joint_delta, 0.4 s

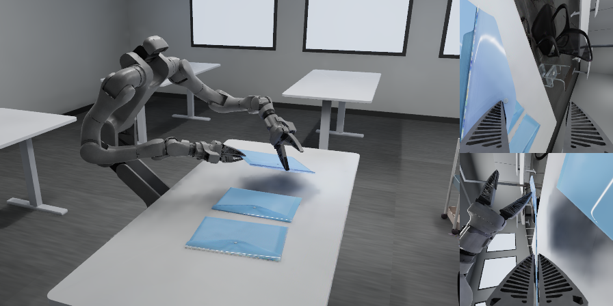R joints -86 -18 -26 -134 89 -8 -18, 401 92 146, 76 61 -24, -19 -15 -97, 5. L joints 23 44 34 -107 -149 2 47, 653 39 181, 60 -57 -56, 49 -29 82, 118. Camera 982 -1666 838, -32 88 -34, 94 34 0

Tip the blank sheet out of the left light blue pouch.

R500500500500500499500496 L482532498477461485509502
